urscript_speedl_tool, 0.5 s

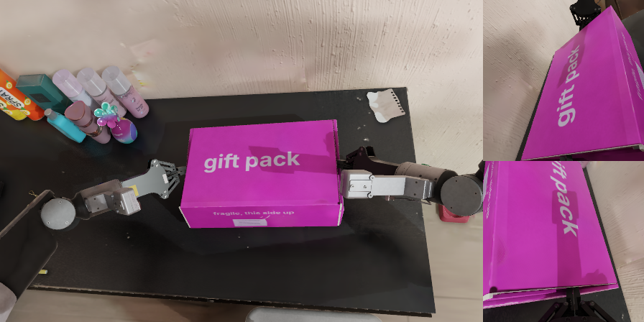R 74 722 313, -65 57 50, 17 -53 83, 0. L -272 722 326, 78 43 46, 16 58 -80, 0. Camera 838, -17 89 42, 98 19 0

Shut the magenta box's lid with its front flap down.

speedl(in_tool([-0.005, 0.002, -0.006, 0.00, 0.00, 0.00]), a=5) # right
rq_move(255) # right
speedl(in_tool([-0.005, -0.002, -0.007, 0.00, 0.00, 0.00]), a=5) # left
rq_move(255) # left
